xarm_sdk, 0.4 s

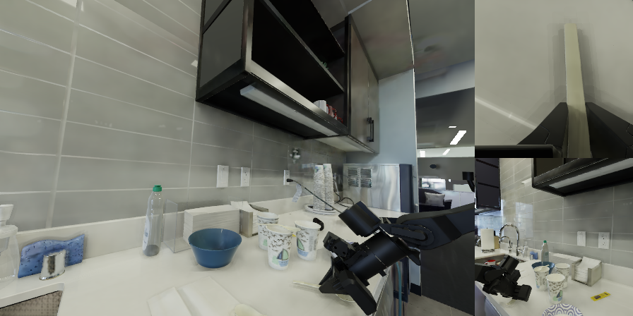R 392 96 18, 64 30 -71, 42 -91 0, 7. Camera 225 553 294, 75 -66 8, -66 -75 6
arm.set_servo_cartesian([391.7, 95.9, 17.8, -179.8, -44.7, 24.8])
arm.set_gripper_position(74)

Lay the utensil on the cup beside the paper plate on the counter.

arm.set_servo_cartesian([391.3, 96.2, 13.3, -179.8, -44.6, 24.9])
arm.set_gripper_position(319)
